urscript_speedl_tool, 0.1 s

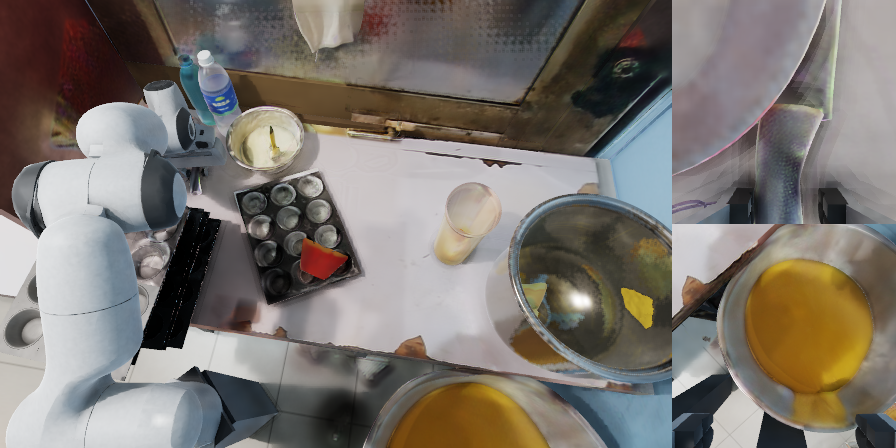R 205 650 -171, 1 100 -1, 63 -2 -78, 78. L -411 953 607, 2 97 -24, 100 0 8, 35. Camera 966, 0 91 42, 100 0 0

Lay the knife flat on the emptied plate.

speedl(in_tool([0.000, 0.000, 0.000, 0.00, 0.00, 0.00]), a=5) # right
rq_move(0) # right
speedl(in_tool([-0.031, 0.004, 0.003, 0.11, 0.00, 0.47]), a=5) # left
rq_move(162) # left
